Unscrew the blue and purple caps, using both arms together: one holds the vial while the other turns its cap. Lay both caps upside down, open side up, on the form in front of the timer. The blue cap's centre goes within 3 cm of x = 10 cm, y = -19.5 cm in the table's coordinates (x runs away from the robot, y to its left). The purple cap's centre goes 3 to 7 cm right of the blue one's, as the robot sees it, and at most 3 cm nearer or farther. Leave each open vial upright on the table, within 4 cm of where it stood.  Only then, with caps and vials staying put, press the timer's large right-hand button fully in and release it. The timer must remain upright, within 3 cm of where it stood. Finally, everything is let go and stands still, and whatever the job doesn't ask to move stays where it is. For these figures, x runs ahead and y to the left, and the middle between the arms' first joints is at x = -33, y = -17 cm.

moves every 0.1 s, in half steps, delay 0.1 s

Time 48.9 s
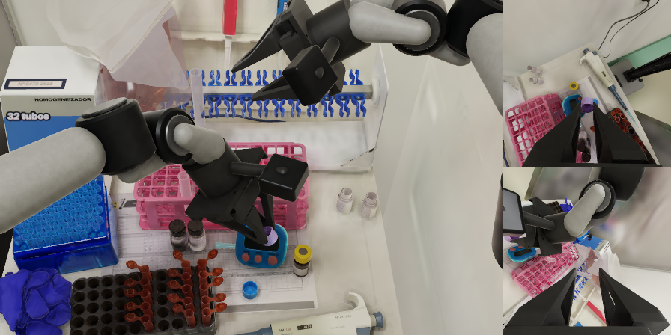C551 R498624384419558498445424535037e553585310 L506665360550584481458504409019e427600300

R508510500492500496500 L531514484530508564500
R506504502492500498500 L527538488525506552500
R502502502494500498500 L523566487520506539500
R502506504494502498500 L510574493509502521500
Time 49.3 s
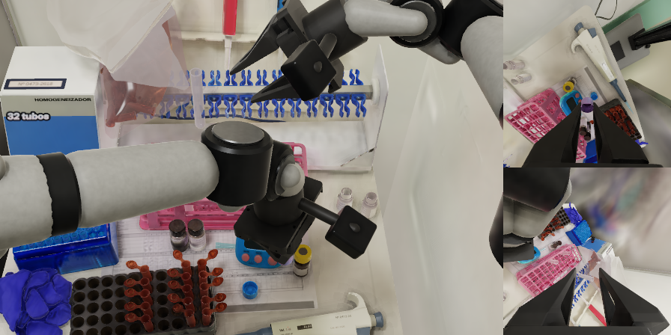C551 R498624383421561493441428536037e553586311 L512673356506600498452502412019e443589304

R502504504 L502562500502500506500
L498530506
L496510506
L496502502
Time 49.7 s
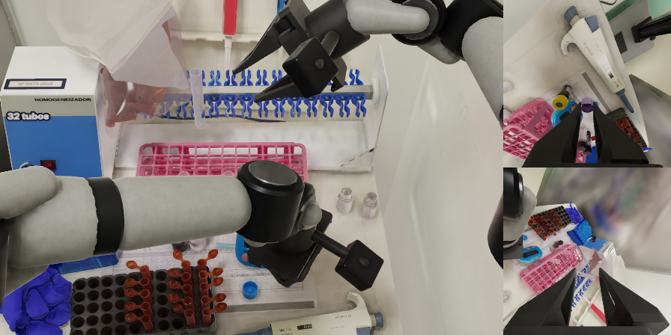C551 R499625383421561493441429538037e553587311 L513682355500600500451500413019e449594307

L496502502
L496502504
L496502504
L496502502
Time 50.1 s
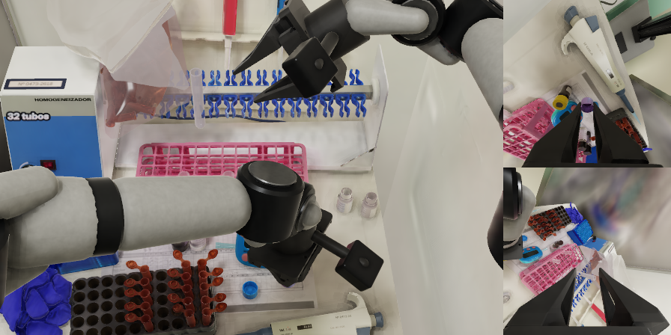C551 R499625384421561493441429539037e553587311 L513682355500600500451500413019e449594307

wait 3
L500520500
L500540500
L498550498
L504544494
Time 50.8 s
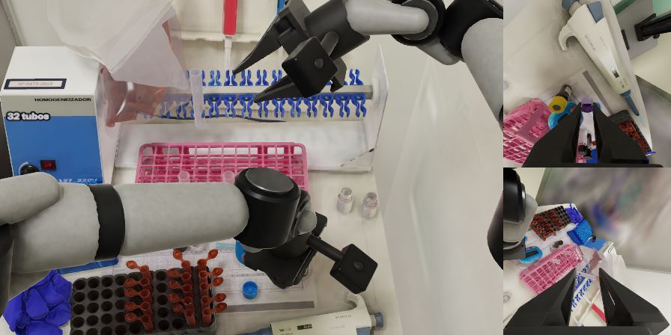C551 R499625384421561493441429539037e553587311 L512687356500600501452501412019e449596307

L506530498
L504522498
L504512498500500498514
L504504498500500498510
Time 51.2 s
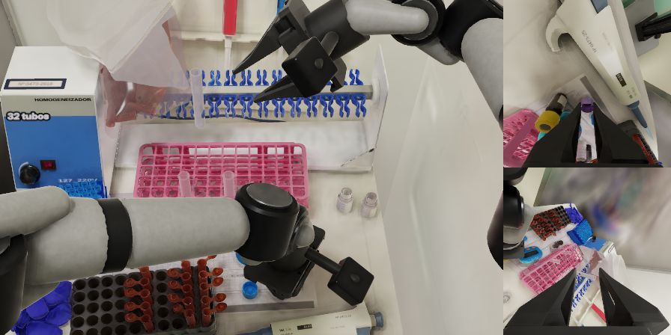C551 R499625384421561493441429539037e553587311 L512693355500600501452501412020e450600307

L504500498500500500506
hold
hold
hold
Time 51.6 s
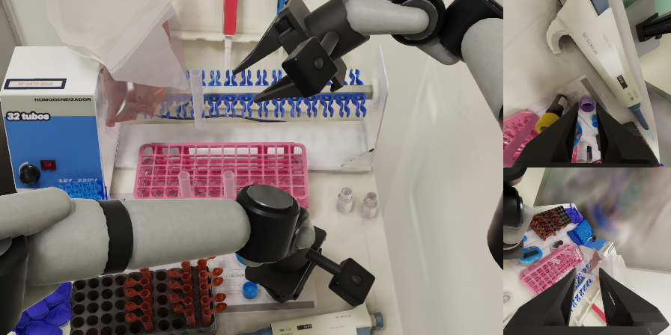C551 R499625384421561493441429539037e553587311 L513693355501600501452501412028e450600307

L500478498
L500458500502498500500
L495454512518490493493
L483468523533478488493
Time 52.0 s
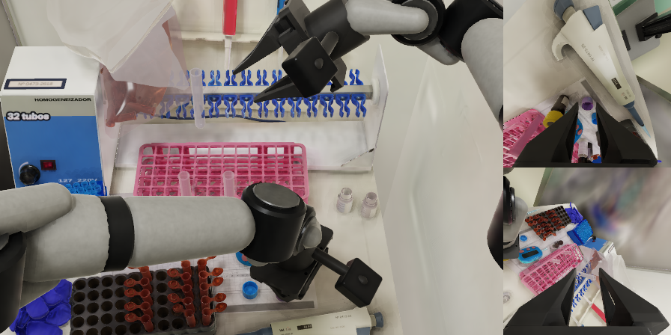C551 R499625384421561493441429539037e553587311 L514689355501600504451504413027e449599307

L478478533549470483488
L478484531555466481492
L481490525551466481490
L479494523547468481495
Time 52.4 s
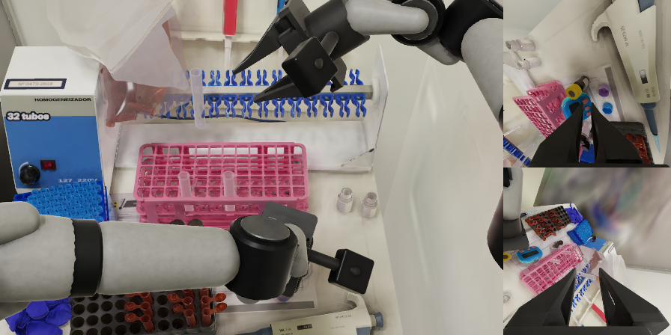C551 R499625384421561493441429539037e553587311 L511684361508591540470540413011e442601305

L485496521537476484500e482554493
L489504515525484489500e492542494
L491514510510490497500
L494522506
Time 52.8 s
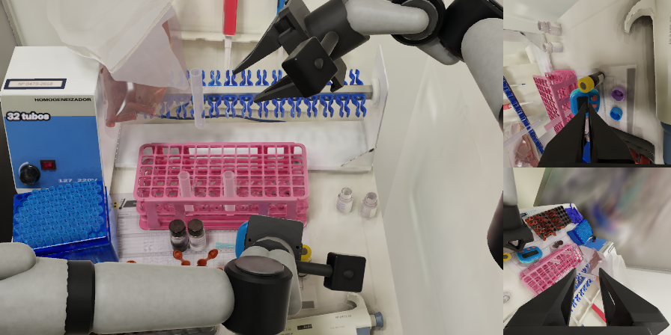C551 R499625384421561493441429539037e553587311 L510683364510579561487562422004e438611304

L494514508
L502502504
L502496504
L500496504
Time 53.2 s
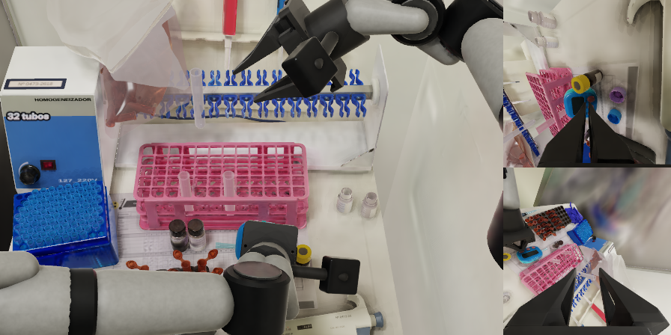C551 R499625384421561493441429539037e553587311 L508686365508579561488562422004e439613304

L500496504
L500496504
L500498504
L500498504
L502506506
L506514508
L506518506
L508518504
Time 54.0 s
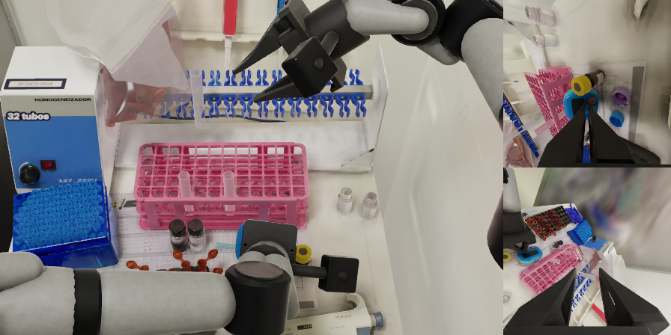C551 R499625384421561493441429539037e553587311 L508688366507578562488562422004e439614304

L506516502
L504516502
L500512498
L498510496
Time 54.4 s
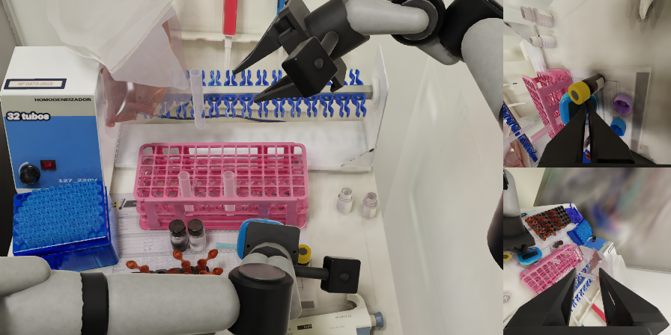C551 R499625384421561493441429539037e553587311 L509690367508578563488563423004e441616304

L498510494
L498510494
L498508494
L498508496
L498506496
L498504498
hold
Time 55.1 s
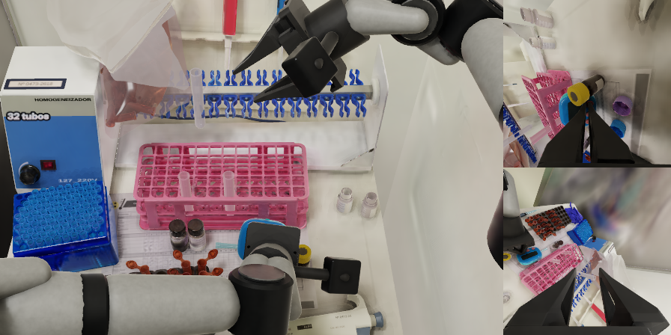C551 R499625384421561493441429539037e553587311 L509690367508578563488563423004e441616304

L500490498
L500478498
L498450496
L492426500
L477404487504500500518
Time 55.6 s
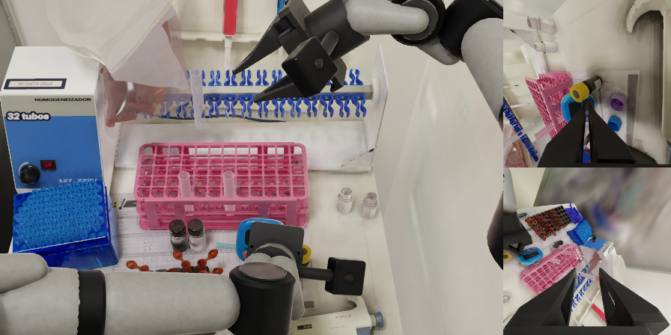C551 R499625384421561493441429539037e553587311 L511688365510579561488562422004e440614304

L464396470504500500518
L460416468502498502519
L463434482502496502510
L480464491500498502505
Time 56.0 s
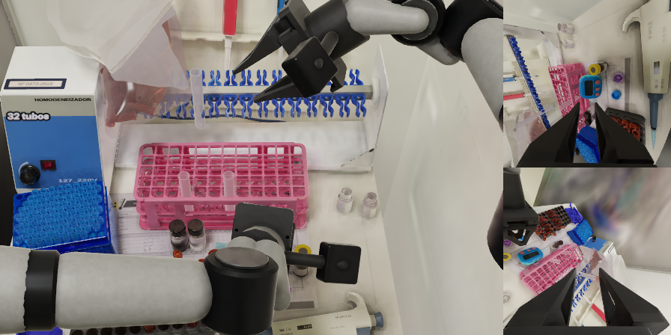C551 R499625384421561493441429539037e553587311 L506669360511578562488563423027e432603302

L488484497e498478498
L494492502
L496492504
L498494504
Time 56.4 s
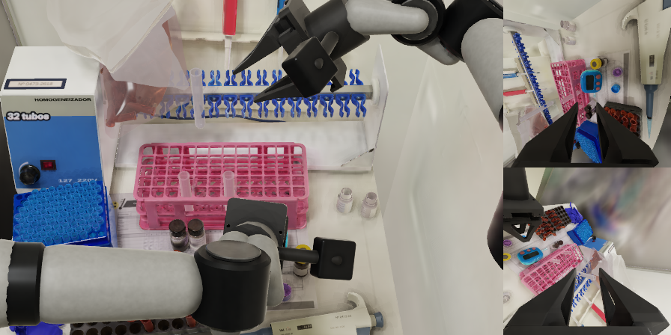C551 R499625384421561493441429539037e553587311 L504666359510578561488562422029e431599301

L498494502
L498496502
hold
hold
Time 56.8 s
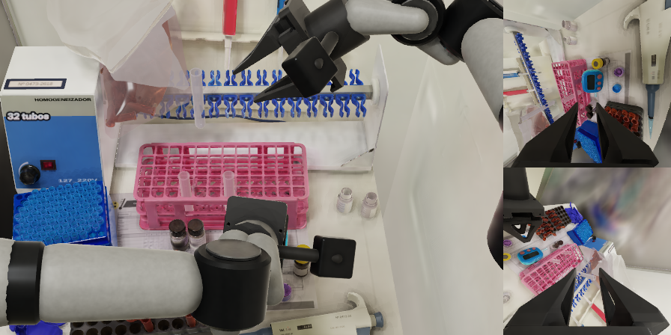C551 R499625384421561493441429539037e553587311 L504666359510578562488563423029e431599301

hold
hold
hold
hold
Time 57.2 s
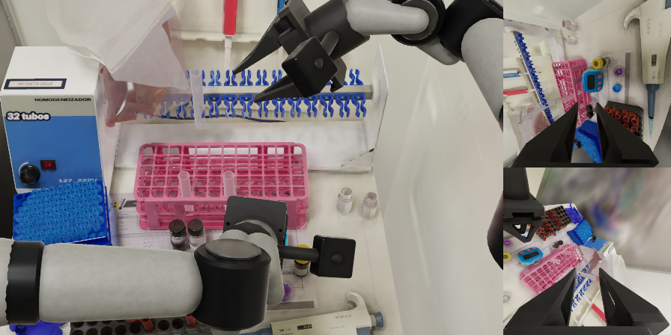C551 R499625384421561493441429539037e553587311 L504665359510578562488563423029e431599301

hold
hold
hold
hold
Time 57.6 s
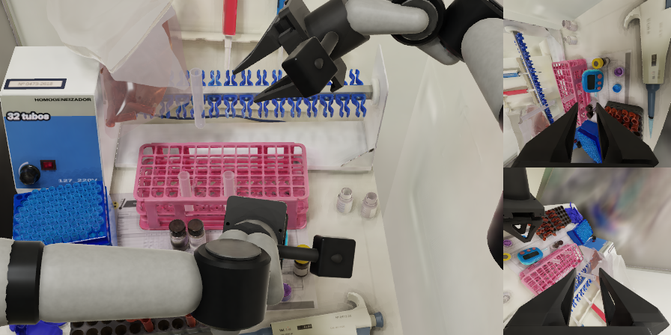C551 R499625384421561493441429539037e553587311 L504665359510578562488563423029e431599301

hold
hold
hold
hold
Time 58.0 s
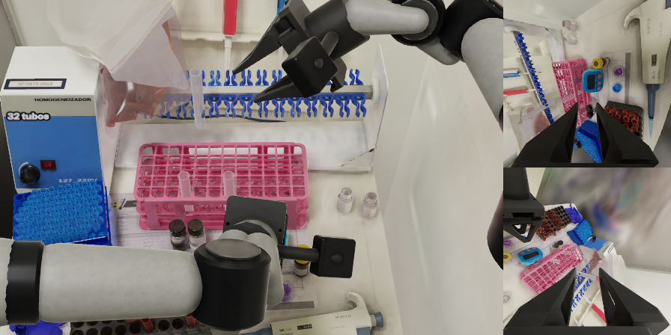C551 R499625384421561493441429539037e553587311 L504665359510578562488563423029e431599301

done
